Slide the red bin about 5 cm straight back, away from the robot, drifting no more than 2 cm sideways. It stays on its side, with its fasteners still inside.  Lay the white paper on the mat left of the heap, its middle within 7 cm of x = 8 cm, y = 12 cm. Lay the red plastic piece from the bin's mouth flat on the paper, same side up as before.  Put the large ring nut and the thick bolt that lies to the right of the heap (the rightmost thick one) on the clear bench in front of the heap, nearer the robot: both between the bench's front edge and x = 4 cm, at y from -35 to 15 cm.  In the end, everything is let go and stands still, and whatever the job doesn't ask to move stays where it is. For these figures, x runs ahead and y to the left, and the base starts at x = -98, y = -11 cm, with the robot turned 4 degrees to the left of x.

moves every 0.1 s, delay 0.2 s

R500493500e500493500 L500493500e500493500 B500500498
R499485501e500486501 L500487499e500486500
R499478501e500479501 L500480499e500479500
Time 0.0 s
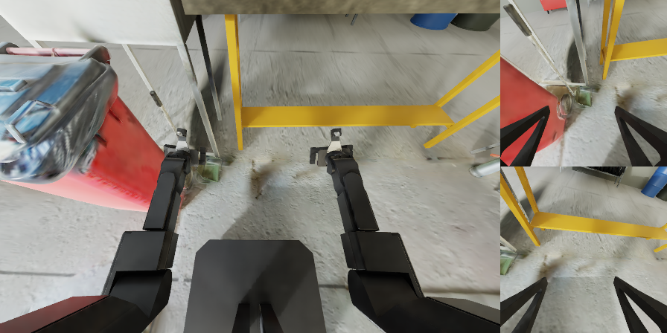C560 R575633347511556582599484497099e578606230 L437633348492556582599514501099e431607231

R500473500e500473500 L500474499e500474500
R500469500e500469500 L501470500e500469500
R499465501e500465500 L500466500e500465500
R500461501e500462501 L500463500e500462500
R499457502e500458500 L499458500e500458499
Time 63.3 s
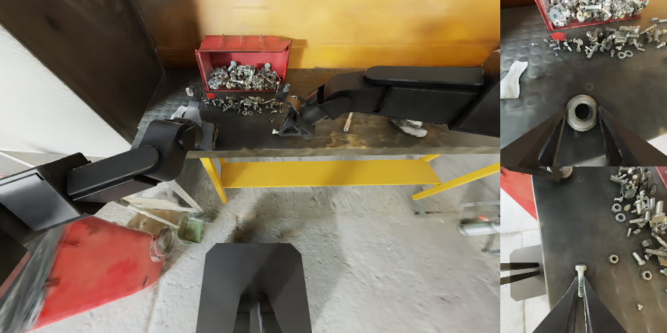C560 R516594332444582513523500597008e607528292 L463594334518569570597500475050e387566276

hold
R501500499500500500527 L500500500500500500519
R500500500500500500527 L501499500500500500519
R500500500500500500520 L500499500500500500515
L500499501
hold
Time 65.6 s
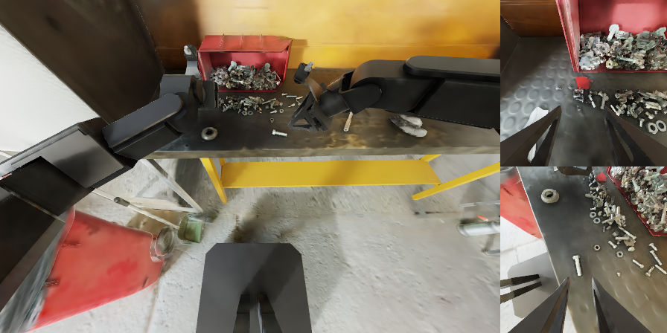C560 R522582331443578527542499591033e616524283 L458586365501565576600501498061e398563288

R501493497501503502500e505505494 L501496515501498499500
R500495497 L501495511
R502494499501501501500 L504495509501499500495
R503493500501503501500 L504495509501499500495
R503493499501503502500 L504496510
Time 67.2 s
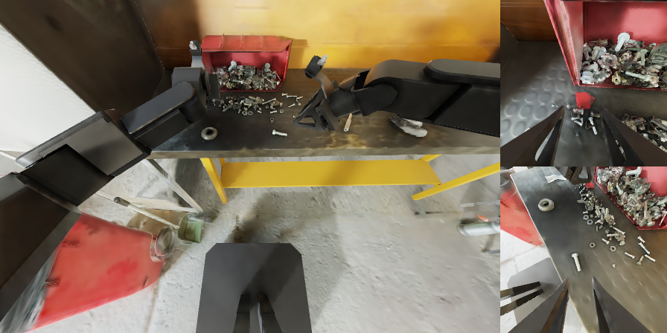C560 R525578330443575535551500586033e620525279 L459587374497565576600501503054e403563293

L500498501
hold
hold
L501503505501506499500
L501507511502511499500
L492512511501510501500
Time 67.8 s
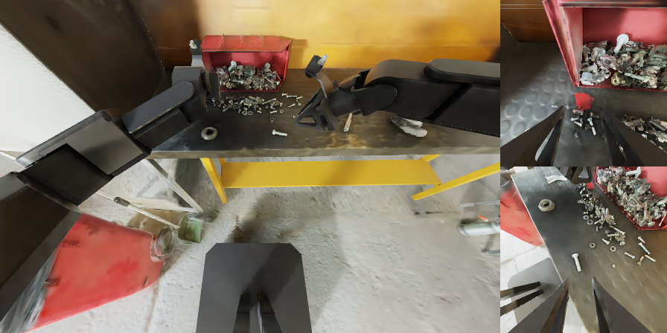C560 R525578330443575534551500586033e620525279 L461586375503564577600499497054e403563292

L486519508499509502500
L484519505499505502500
L486516503499501501500
L491515502498501501500
L492515501
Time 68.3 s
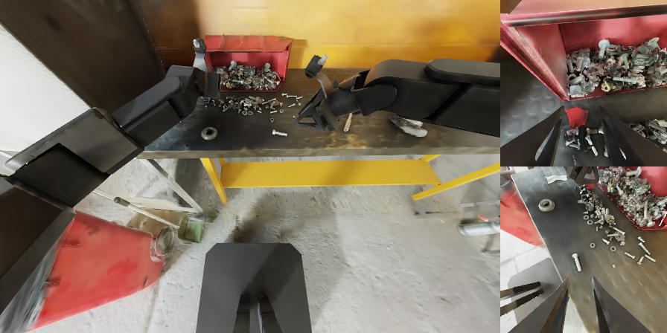C560 R525578330443575534551500586033e620525279 L462588381515561578598500481054e401563291

L492513500
L495512499
L496513499
L497513499
L498513498
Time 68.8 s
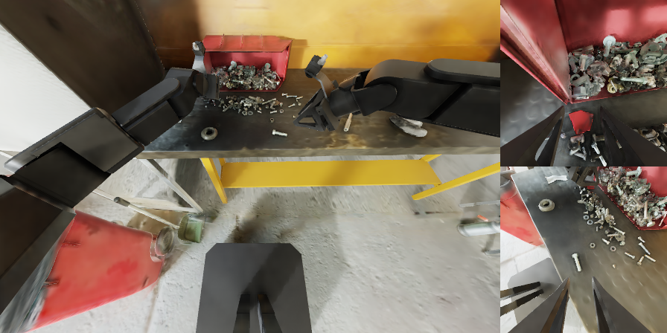C560 R525578330443575534551500586033e620525279 L460591383515561578598500481054e401563291

L500511497
L501510496
L501509495
L501509495
L501507496
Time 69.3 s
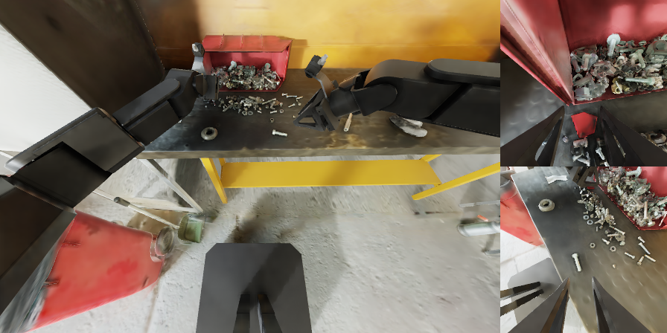C560 R525578330443575534551500586033e620525279 L459592384514562577598501481054e401563291

L501503498
hold
hold
L501503499497500500500
L501505498494500501500
L500502500496500501500
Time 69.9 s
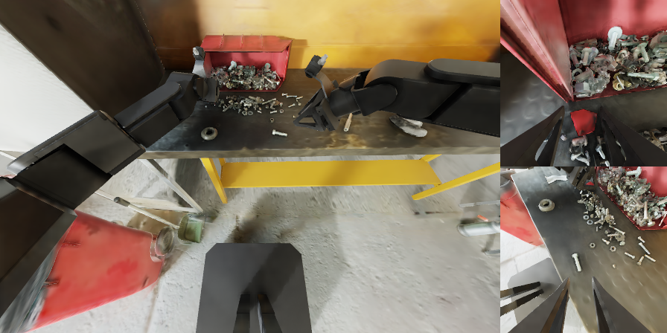C560 R525578330443575534551500586033e620525279 L459594382515564576598500481054e401564290

hold
hold
hold
hold
hold
hold
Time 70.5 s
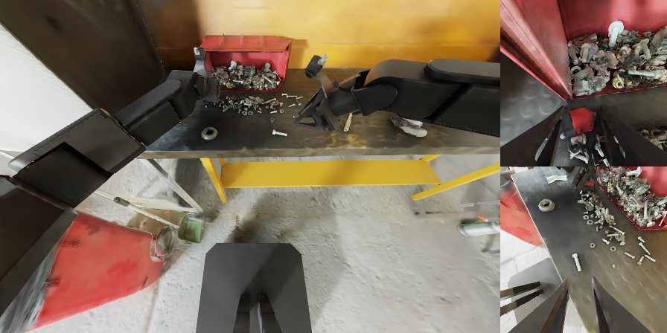C560 R525578330443575534551500586033e620525279 L459594382514566574598500481054e401563291

L499501501
hold
L499501500
L498501500
hold
L498501500
L499503500498500501500
L498504501495500501500
L499504501496500501495
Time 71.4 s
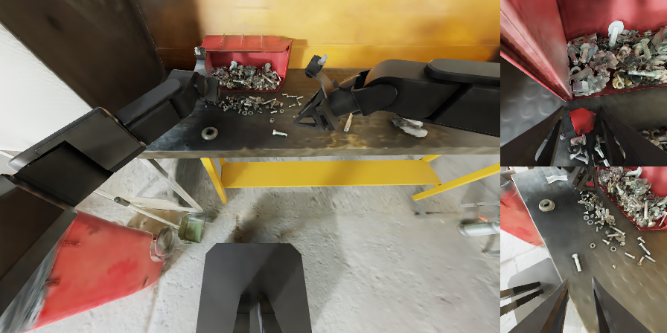C560 R525578330443575534551500586033e620525279 L460594383515566573598500481054e401563291

L498504500499499501495
L499504499499499500492
L500504498499500500492
L501504498499500500492
L502504497499501500492
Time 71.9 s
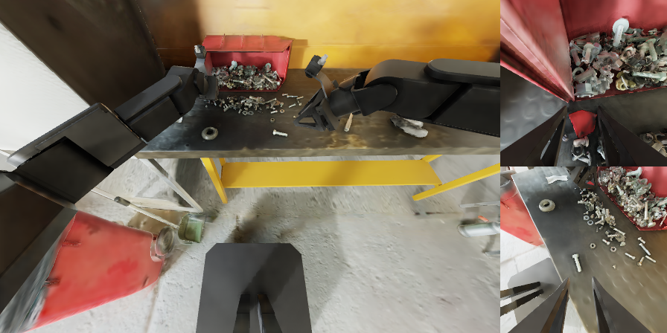C560 R525578330443575534551500586033e620525279 L459595383513569571598500482043e402562292

L502504497500501500492
L502504497499501500492
L500504497499500500492
L499504497499500500492
L500504497499500500495
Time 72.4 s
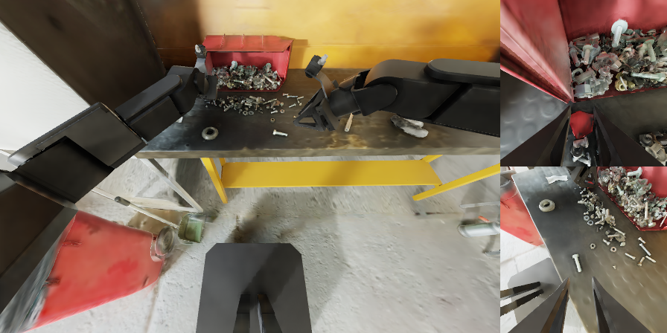C560 R525578330443575534551500586033e620525279 L460594384514568571598500481034e402562293

L499504497499500500494
L499505497499500500495
L499504497499500500495
L499498498503500500506
L498491499507500499500
